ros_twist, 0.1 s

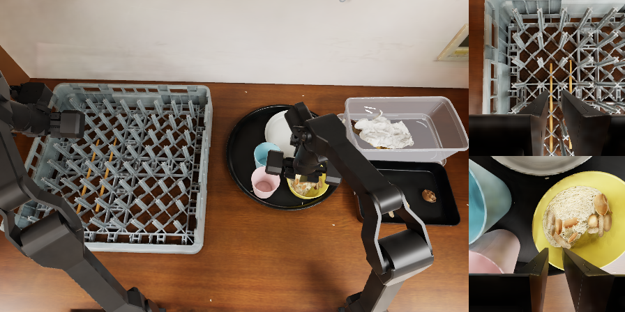R 345 -128 78, -3 2 -100, -19 -98 -1, 15. L 434 477 200, 38 0 -92, -3 -100 -1, 13. Camera 56 40 805, 44 0 -90, 0 -100 -1

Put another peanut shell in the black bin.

right_twist: {linear: {x: 0.055, y: -0.001, z: -0.111}, angular: {x: 0.16, y: -0.02, z: 0.02}}
right_gripper: {position: 0.016}
left_twist: {linear: {x: 0.000, y: 0.000, z: 0.000}, angular: {x: 0.00, y: 0.00, z: 0.00}}
left_gripper: {position: 0.013}
